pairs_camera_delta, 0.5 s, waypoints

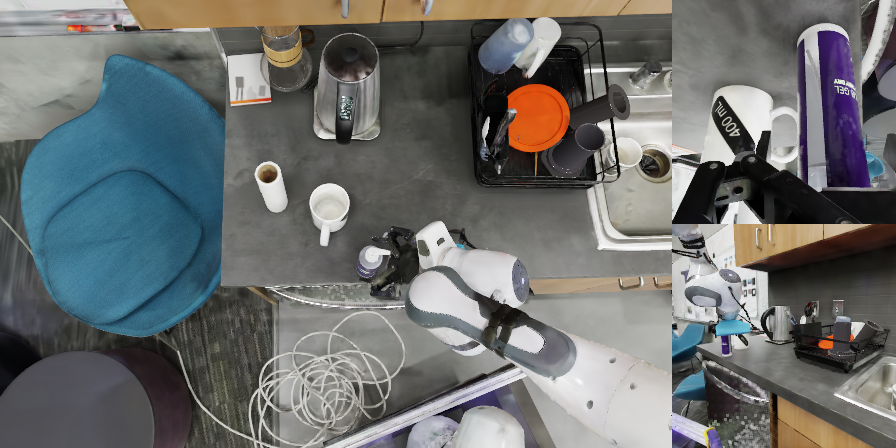R 68 76 1022, -67 -5 74, -32 92 -23, 88. Camera 1107, 0 -24 -97

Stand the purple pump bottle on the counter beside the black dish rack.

position x=+0 y=+0 z=+0 grip=-44
